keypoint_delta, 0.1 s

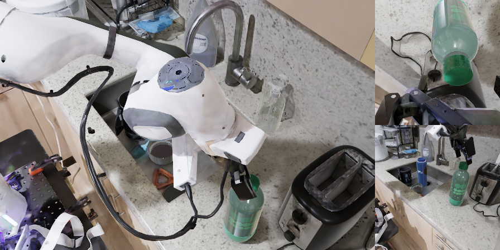R 133 703 421, 42 91 1, -6 2 100, 88. Camera 969, 0 78 63, 100 0 0

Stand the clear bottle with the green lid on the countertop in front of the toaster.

R481450498504501499502498508
